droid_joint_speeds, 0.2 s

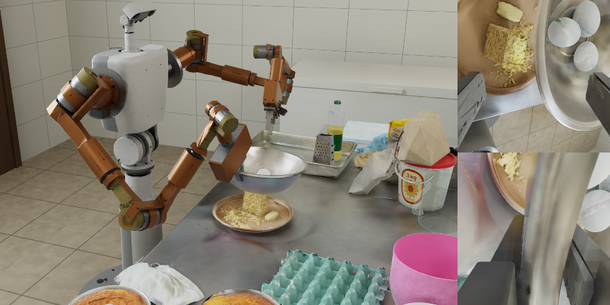R joints 140 -71 -84 -99 67 123 -120, 455 -253 227, 10 51 -86, 17 84 52, 10. L joints 12 75 -39 -98 -79 82 -96, 458 37 291, 5 -53 -84, 11 -84 54, 52. Camera 940 -1676 850, -32 88 -34, 94 35 0

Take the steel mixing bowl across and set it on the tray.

[0.00, -0.01, -0.01, 0.01, 0.00, -0.01, 0.01, 1.00, -0.01, 0.03, 0.01, -0.01, 0.02, -0.02, -0.04, 0.41]
